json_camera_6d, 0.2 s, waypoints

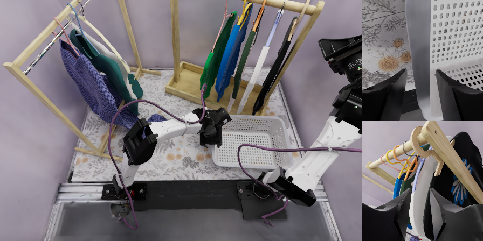R 414 -217 564, -1 -89 45, 77 28 57, 29. L 147 113 933, 27 32 91, 96 -5 -27, 46. Camera 943, -2 -52 -86
{"right": {"position": [0.414, -0.217, 0.564], "rotation": [0.635, -0.352, -0.688, 0.772, 0.277, 0.571], "gripper": 0.029}, "left": {"position": [0.147, 0.113, 0.933], "rotation": [0.039, -0.945, 0.326, 0.961, -0.054, -0.271], "gripper": 0.046}}

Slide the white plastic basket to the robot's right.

{"right": {"position": [0.414, -0.216, 0.564], "rotation": [0.634, -0.352, -0.688, 0.773, 0.278, 0.570], "gripper": 0.030}, "left": {"position": [0.150, 0.101, 0.934], "rotation": [0.007, -0.954, 0.301, 0.956, -0.082, -0.281], "gripper": 0.046}}
